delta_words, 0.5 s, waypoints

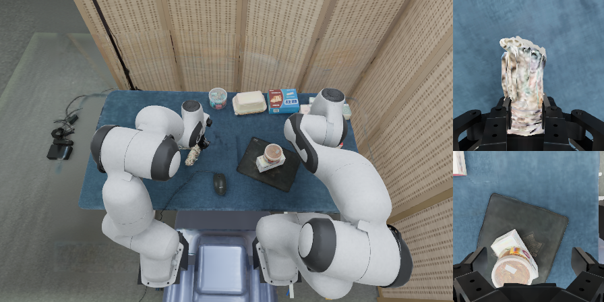R 329 950 521, 0 100 0, -13 0 -99, 85. L -128 1142 625, -1 100 0, 91 0 -41, 25. Camera 1210, 1 88 47, 100 -1 0

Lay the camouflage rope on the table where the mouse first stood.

R right 0 tipaway 0 L left 132 down 2 near 12 tipaway 0 close 25
